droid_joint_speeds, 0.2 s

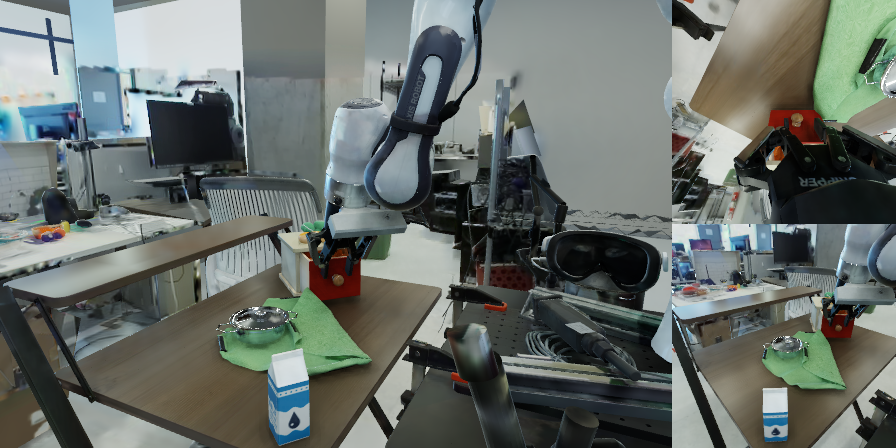R joints 23 30 -26 -131 -14 175 55, 585 -50 77, 26 -22 -94, 63 77 -1, 50. Camera 165 683 356, 49 -85 -21, -87 -50 0

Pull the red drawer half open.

[0.42, -0.40, -0.35, -0.24, -0.15, -0.20, 0.13, 0.39]
